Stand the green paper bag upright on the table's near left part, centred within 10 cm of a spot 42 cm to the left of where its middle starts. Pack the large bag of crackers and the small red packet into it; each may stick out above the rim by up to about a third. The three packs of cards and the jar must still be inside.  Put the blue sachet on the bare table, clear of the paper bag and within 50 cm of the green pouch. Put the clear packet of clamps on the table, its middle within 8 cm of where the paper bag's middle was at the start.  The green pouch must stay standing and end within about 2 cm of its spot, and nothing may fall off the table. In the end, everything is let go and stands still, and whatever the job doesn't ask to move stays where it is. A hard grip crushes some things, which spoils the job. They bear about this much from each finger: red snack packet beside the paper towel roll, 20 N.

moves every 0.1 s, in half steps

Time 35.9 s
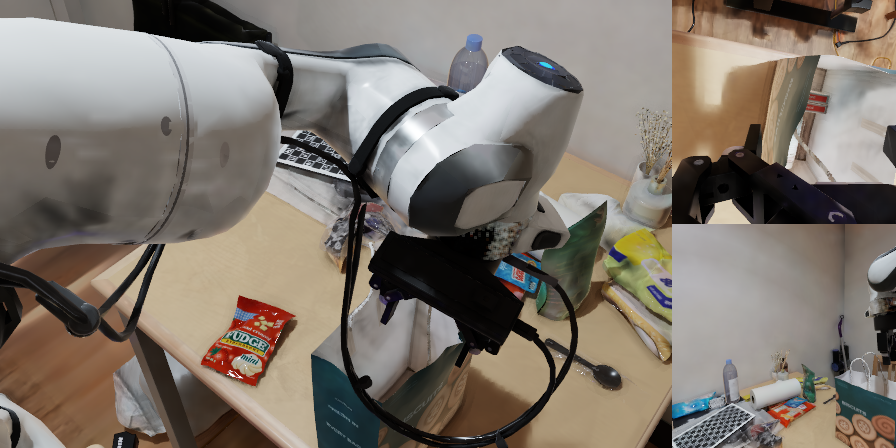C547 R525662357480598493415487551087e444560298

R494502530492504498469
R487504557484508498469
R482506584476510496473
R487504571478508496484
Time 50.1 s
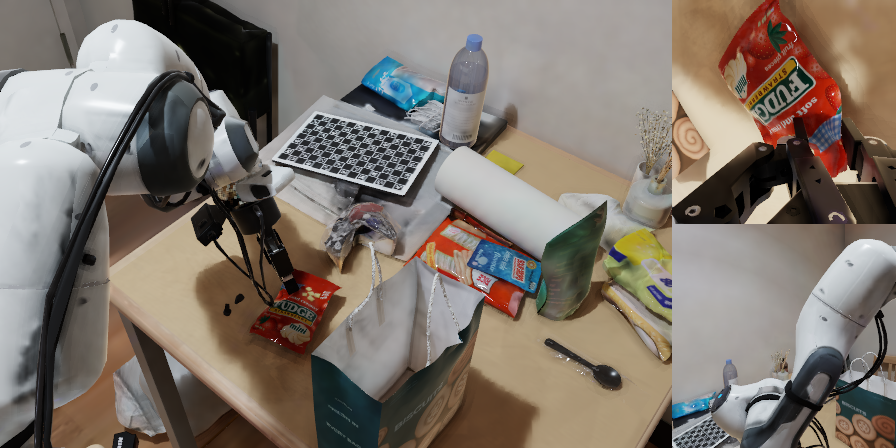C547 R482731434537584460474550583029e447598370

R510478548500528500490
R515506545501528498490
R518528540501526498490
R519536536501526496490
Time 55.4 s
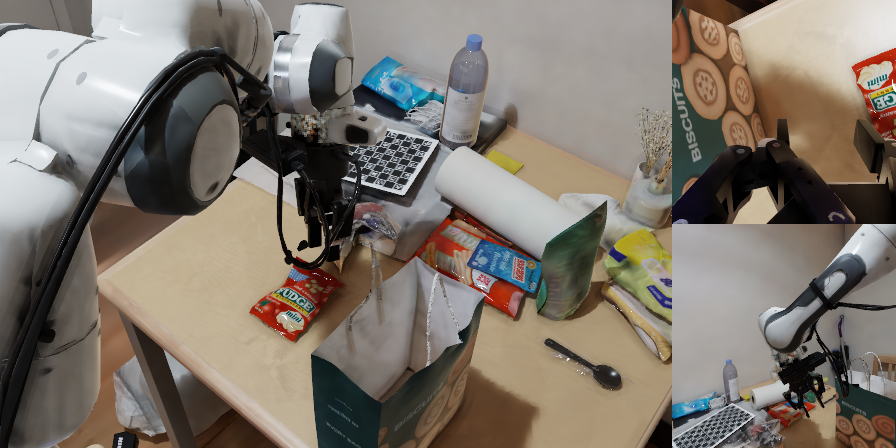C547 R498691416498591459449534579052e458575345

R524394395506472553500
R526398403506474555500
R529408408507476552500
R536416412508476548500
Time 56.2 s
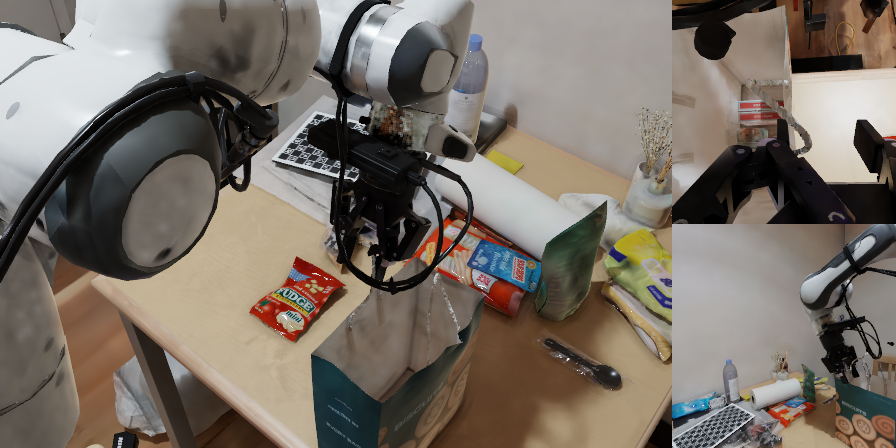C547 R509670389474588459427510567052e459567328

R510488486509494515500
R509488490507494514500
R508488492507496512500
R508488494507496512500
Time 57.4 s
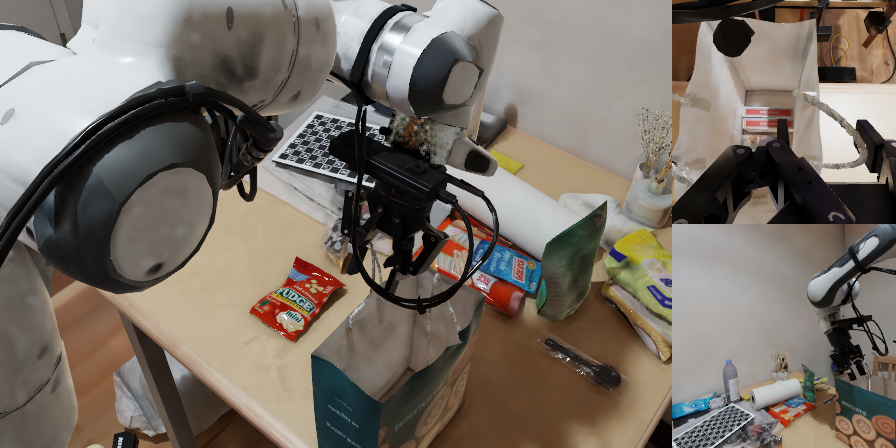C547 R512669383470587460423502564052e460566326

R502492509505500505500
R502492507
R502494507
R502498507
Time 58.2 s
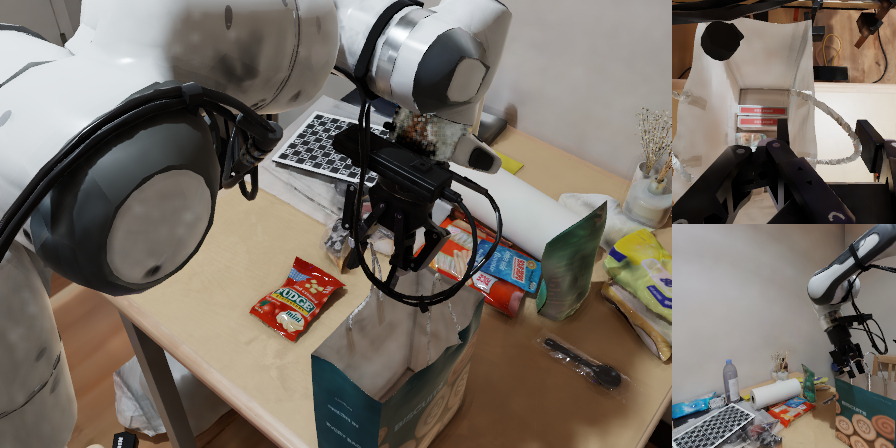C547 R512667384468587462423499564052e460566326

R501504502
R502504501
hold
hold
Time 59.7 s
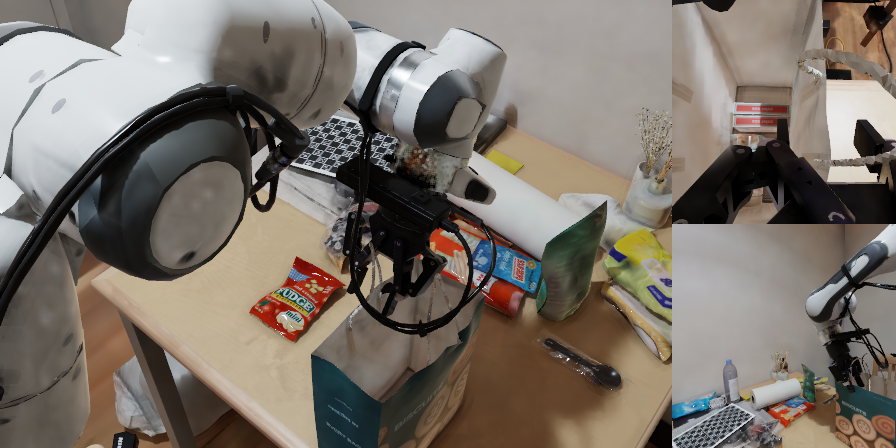C547 R512680384466585460423500564052e464569331

R499530502505500495500
R499530502505500495500
R500530500
R500532500
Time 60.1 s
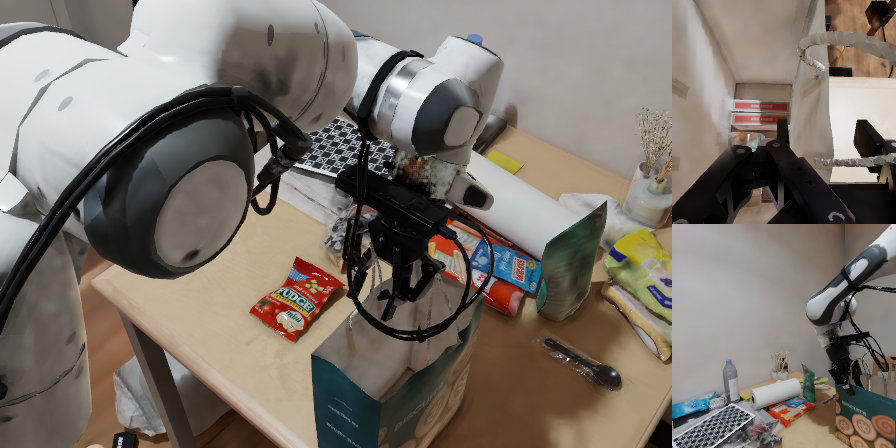C547 R512683384467586460423500564052e464570332

R500532500
R500532500
R500526500
R500518500
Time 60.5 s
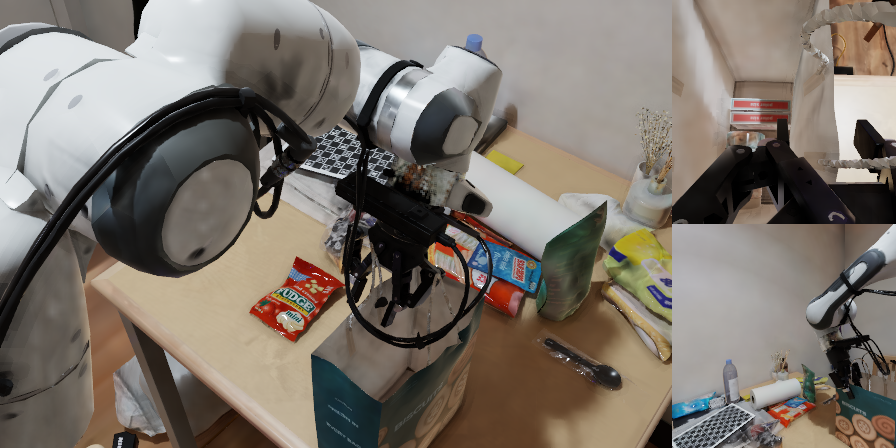C547 R512685384467585460423500564052e465570333

R500514500
R499510502
R499510502
R499510502
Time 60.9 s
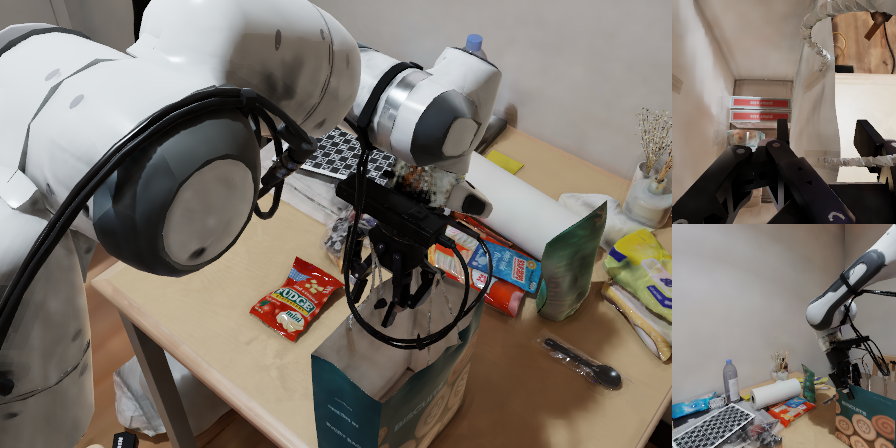C547 R513686385467586461423500564052e465570333

R498508499
R497504497
R497500497
R497496497
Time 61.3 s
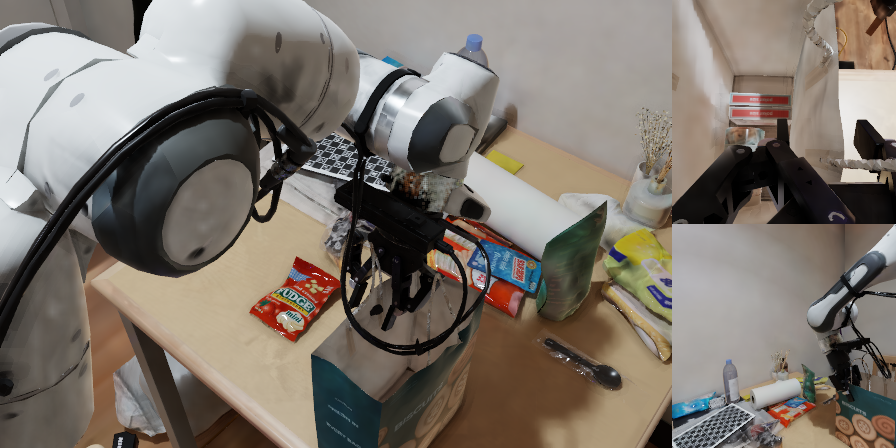C547 R513688385468587462423500564052e465570333

R496494499
R498494499
hold
hold
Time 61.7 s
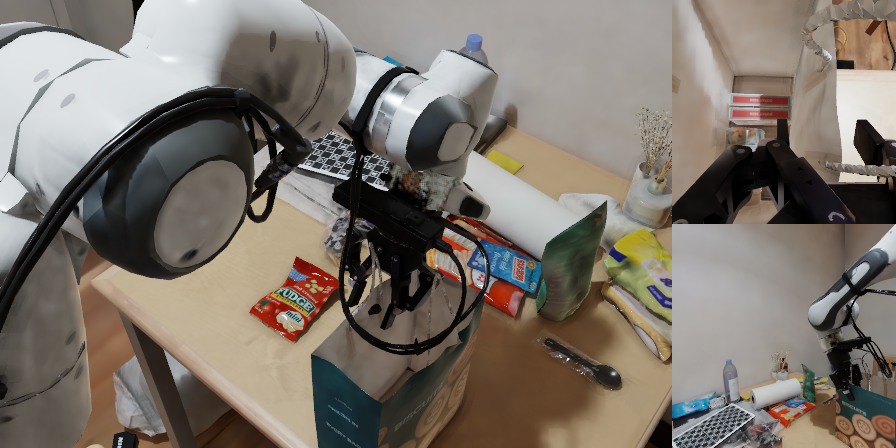C547 R512687384468587462423500564052e464570332

hold
hold
hold
R500502500498500499460
R500502500498500499460
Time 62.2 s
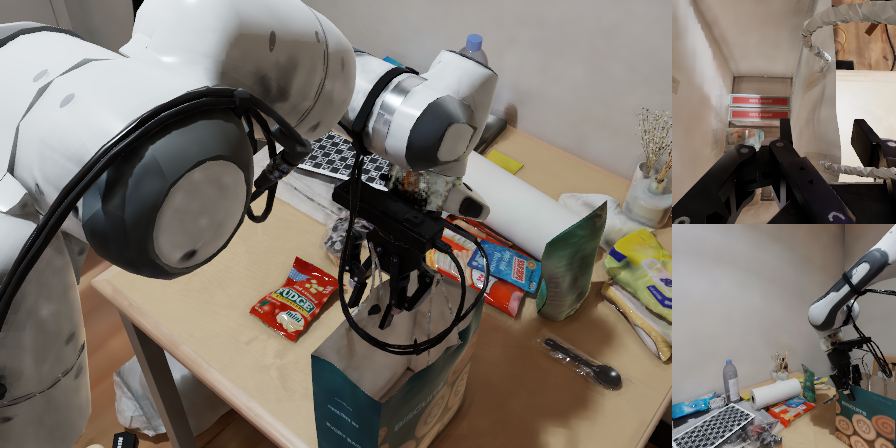C547 R512687384468587462423500564043e464569332

R500502500498500499460
R502502501498500499462
R502502501498500499472
R502502501498500499483
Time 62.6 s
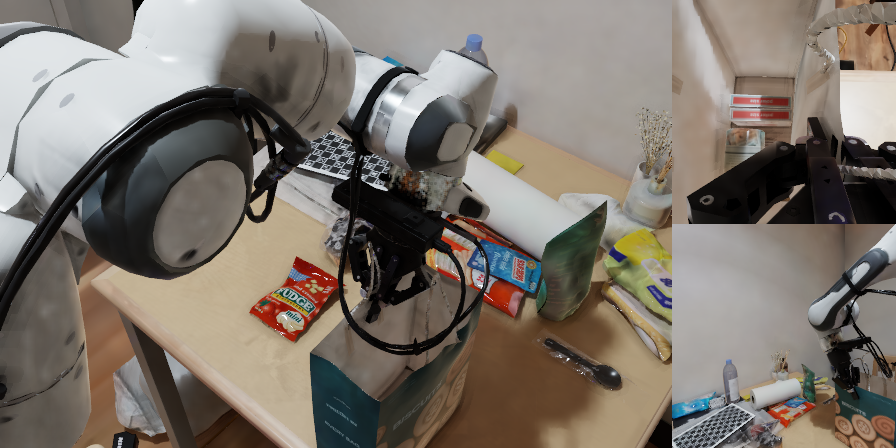C547 R512687384468587462423500564007e464569332

R502502501499500502492
R499502502499498502493
R499502502499498502493
hold
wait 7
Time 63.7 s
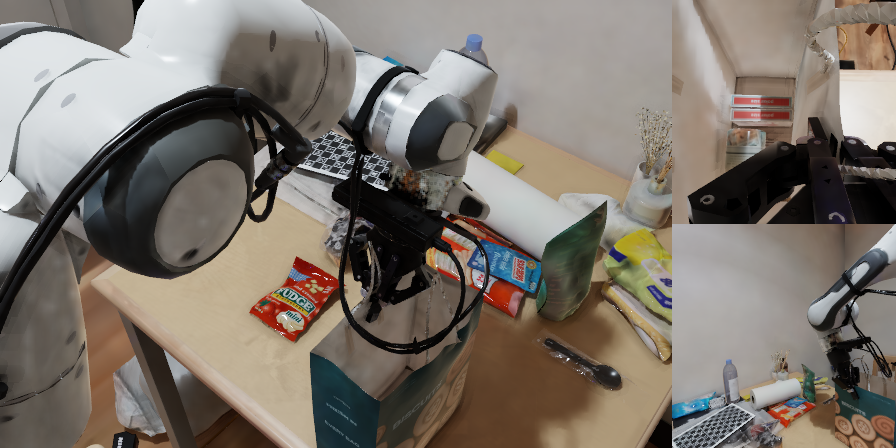C547 R512687384468587462424501564006e464570332

hold
hold
hold
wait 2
R501480498495500495493
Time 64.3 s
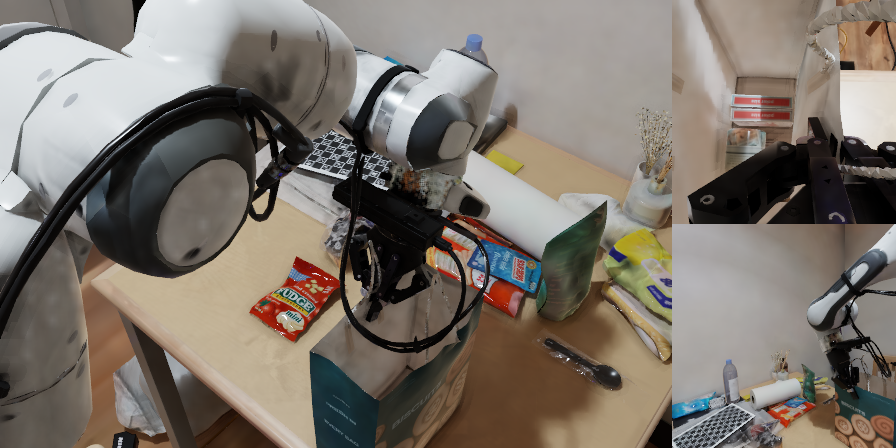C547 R512687385468587461423501564006e464570332

R501456498489500487493
R485434510484500481493
R466416526483502477494
R447416544487502480500
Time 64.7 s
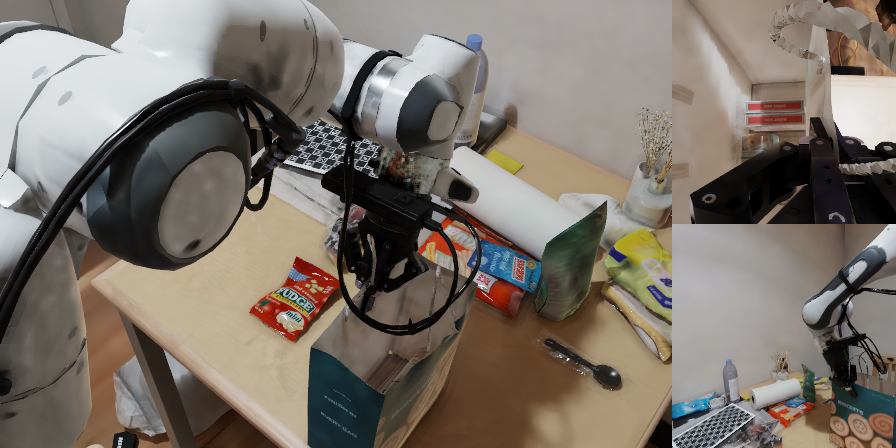C547 R509684387472585456421506561004e463570333

R440418548491504481500
R440420546494506484500
R461428529496508484496
R459430529495510486496
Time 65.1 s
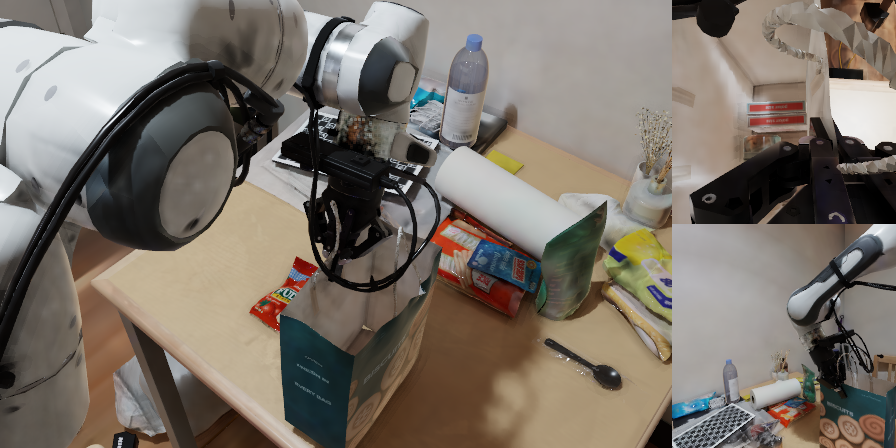C547 R499679396476585453419509558004e460570335

R454430533497510489496
R441428542497512489496
R451434535499512489496
R448434540499510489496
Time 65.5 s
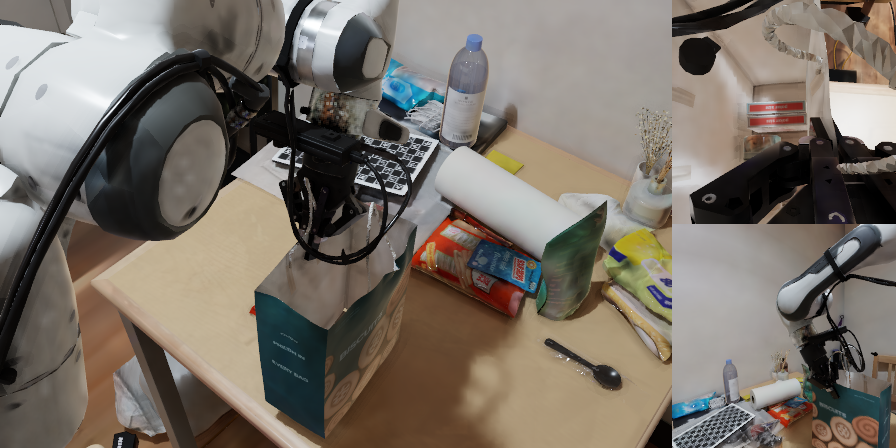C547 R491676402477585453419510557004e458570337

R447436542499510489496
R440434548496510491496
R455440538496512491496
R452440541496512491496
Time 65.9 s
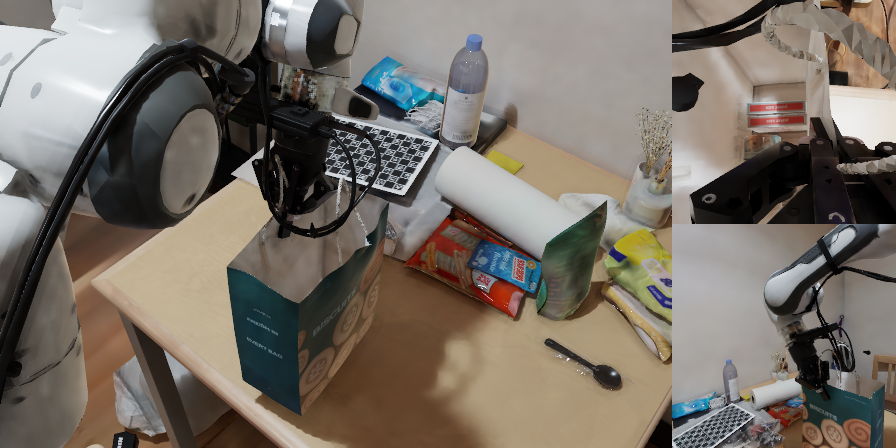C547 R482672409478585453418510556004e456571339

R451440545496512491496
R443436551496512491496
R454440542497512489496
R451442545499510489496
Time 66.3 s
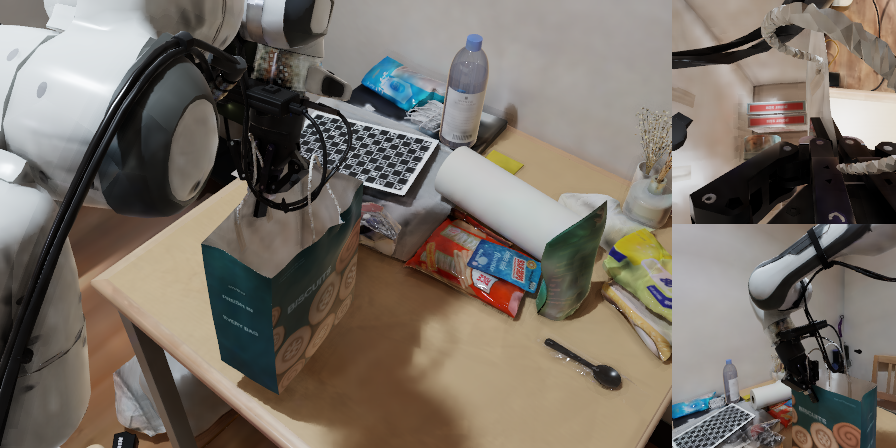C547 R473670416478585452418510556004e455572342

R448444548499510489496
R440444554496510491496
R453448543496512491496
R451454545496512491496
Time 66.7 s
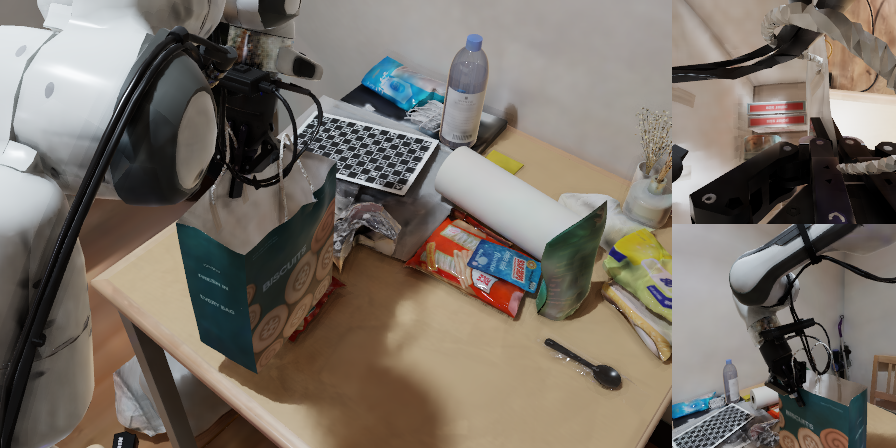C547 R464668424479585452417510555004e453575346

R450458549496510491496
R442460555498510491496
R453460545498510491496
R450466547498510491496
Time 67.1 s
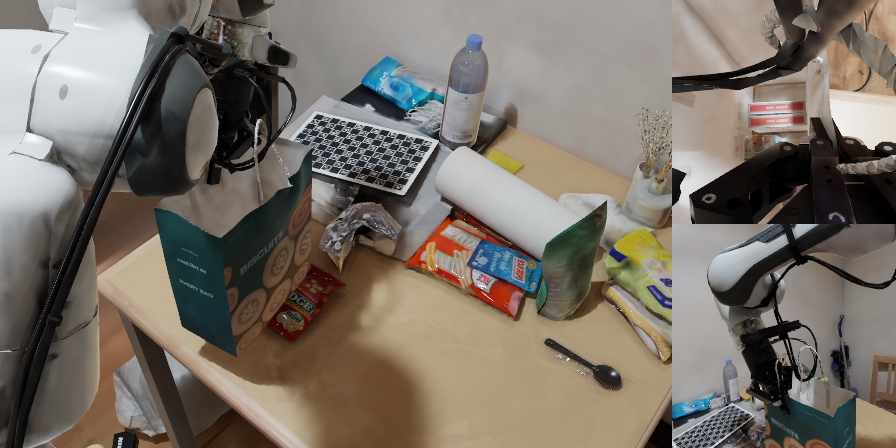C547 R455668431480585452416510553004e452578352

R450472549499510489496
R442478555499508489496
R455476544499508489496
R455482546498508491496
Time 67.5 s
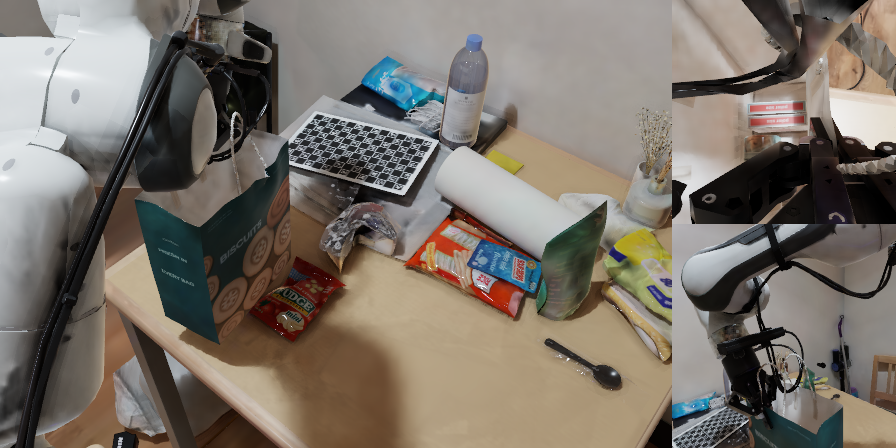C547 R447671438481585452415510551004e450583357

R457490546498508491496
R451496551499508489496
R462488542499510489496
R460494543499508489496
